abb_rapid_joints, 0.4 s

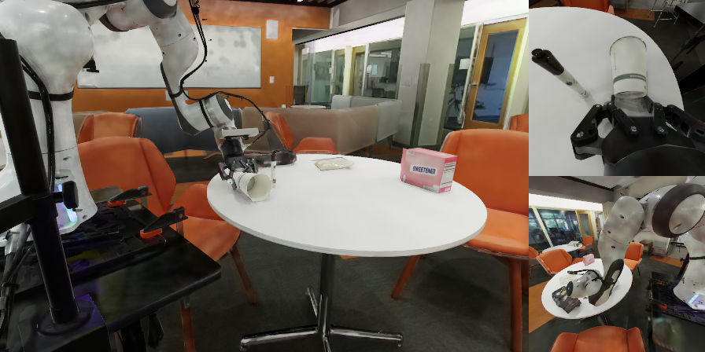R joints 33 56 -13 -95 -27 117 -34, 539 71 15, -18 -69 -70, -97 25 -1, 65. Camera -80 -704 366, 64 70 -30, 74 -67 0
MoveAbsJ [33.3,55.6,-13.4,-95.2,-26.9,117.1,-34.0], vmax, fine, tool0;
g_MoveTo 65.4;

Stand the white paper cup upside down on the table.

MoveAbsJ [32.8,55.7,-13.2,-95.2,-26.8,117.4,-34.4], vmax, fine, tool0;
g_MoveTo 66.3;
